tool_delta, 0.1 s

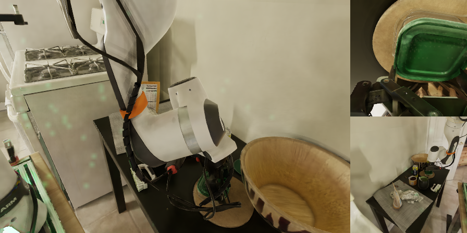R 166 463 340, 41 90 -15, 35 -1 94, 86. Camera 512, 2 53 85, 100 -4 0

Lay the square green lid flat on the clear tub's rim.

R501499500500500500503
